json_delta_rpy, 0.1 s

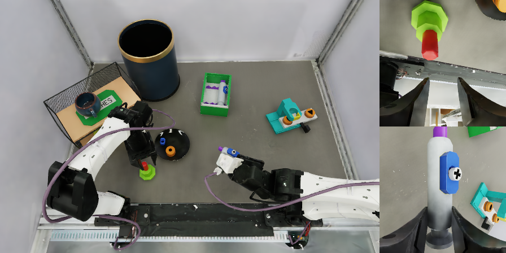R 162 -134 126, 73 32 -61, 68 -39 62, 32. L 161 210 121, -6 -7 -100, 37 -93 4, 41. Camera -157 31 965, 48 3 -87, 1 -100 -3

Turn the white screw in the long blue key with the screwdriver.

{"right": {"grip": 0.00}, "left": {"position": {"x": 0.0, "y": 2.0, "z": -1.9}, "rotation": {"roll": 0.3, "pitch": 0.0, "yaw": -0.1}, "grip": 0.48}}
